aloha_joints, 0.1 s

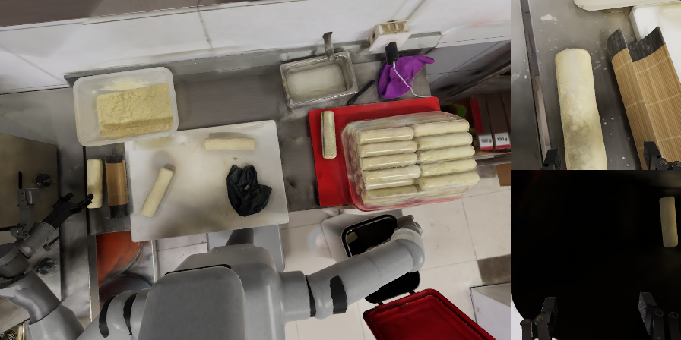R joints 16 66 -115 -33 -5 -41 23, -113 -672 -206, -56 -1 -83, 80 26 -54, 71. L joints 49 45 -65 -112 -35 60 -53, 295 497 110, 63 -21 -75, -14 -98 16, 72. Camera 246 -100 952, 9 -1 -100, -11 -99 0
[0.856, 0.789, -1.129, -1.962, -0.619, 1.051, -0.921, 1.00, 0.277, 1.157, -2.004, -0.580, -0.094, -0.718, 0.393, 0.99]

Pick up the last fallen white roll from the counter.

[0.859, 0.794, -1.129, -1.958, -0.620, 1.081, -0.915, 1.00, 0.277, 1.157, -2.004, -0.580, -0.094, -0.718, 0.393, 1.00]
